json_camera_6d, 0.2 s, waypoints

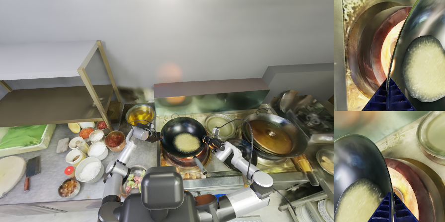R 307 207 1179, -18 -23 96, 90 35 26, 5. L -36 233 1205, 55 25 80, 79 -46 -40, 3. Camera 1227, -2 -68 -73
{"right": {"position": [0.307, 0.207, 1.179], "rotation": [0.391, -0.910, -0.140, 0.902, 0.348, 0.256], "gripper": 0.005}, "left": {"position": [-0.036, 0.233, 1.205], "rotation": [-0.273, -0.851, 0.449, 0.791, -0.464, -0.398], "gripper": 0.003}}

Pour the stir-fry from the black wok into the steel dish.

{"right": {"position": [0.331, 0.223, 1.199], "rotation": [0.397, -0.907, -0.142, 0.906, 0.363, 0.216], "gripper": 0.000}, "left": {"position": [-0.013, 0.242, 1.228], "rotation": [-0.246, -0.839, 0.486, 0.782, -0.467, -0.411], "gripper": 0.000}}
